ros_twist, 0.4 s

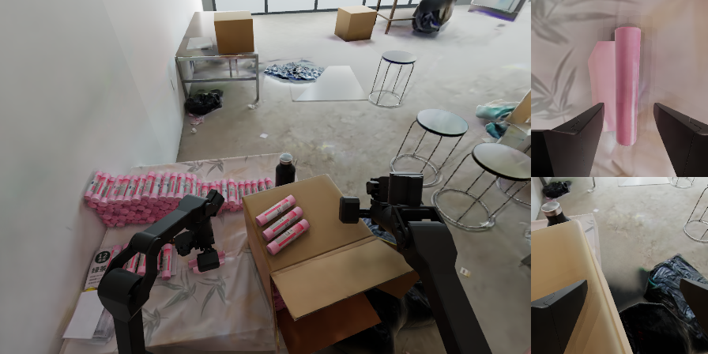R 356 -292 296, 80 -2 -60, -3 -100 -1, 86. L 350 177 50, -2 6 -100, 95 30 0, 44. Camera -61 -25 819, 71 1 -71, 0 -100 -1

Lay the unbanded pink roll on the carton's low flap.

right_twist: {linear: {x: 0.000, y: 0.000, z: 0.000}, angular: {x: 0.00, y: 0.00, z: 0.00}}
right_gripper: {position: 0.086}
left_twist: {linear: {x: -0.003, y: -0.004, z: 0.000}, angular: {x: 0.00, y: 0.01, z: 0.04}}
left_gripper: {position: 0.044}
